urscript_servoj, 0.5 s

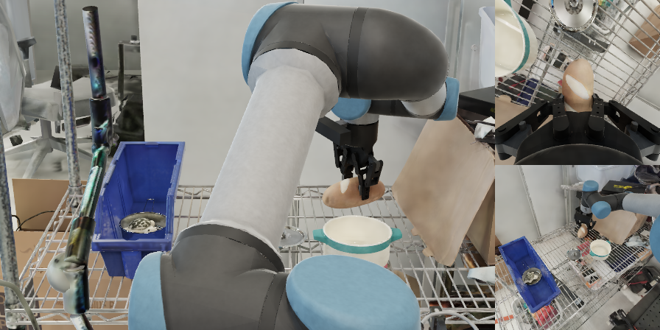R joints -195 -25 48 -118 -89 -137, 876 -88 66, 10 -1 -99, 85 53 8, 44. Camera -595 68 665, 94 4 -35, 4 -100 0
servoj([-3.4004, -0.4417, 0.8347, -2.0601, -1.5548, -2.3836])
rq_move(122)

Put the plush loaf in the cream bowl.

servoj([-3.4088, -0.5176, 0.9512, -2.1009, -1.5540, -2.3916])
rq_move(241)
